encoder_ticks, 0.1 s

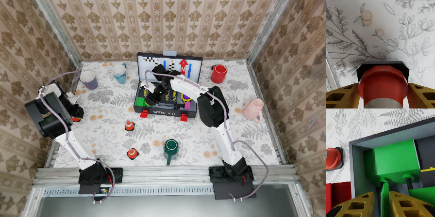R joints 35 134 112 -45 -34 -26, 369 91 74, -8 63 -77, 93 -24 -29, 13. L joints 28 113 80 -58 0 33, 301 485 35, -3 -2 -100, -4 -100 2, 45. Camera -159 8 901, 51 0 -86, -1 -100 -1
2443,3570,3318,1533,1666,1751,13,2363,3333,2953,1388,2047,2427,45

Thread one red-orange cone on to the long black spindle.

2436,3565,3312,1521,1662,1751,19,2343,3271,2966,1335,2067,2412,35
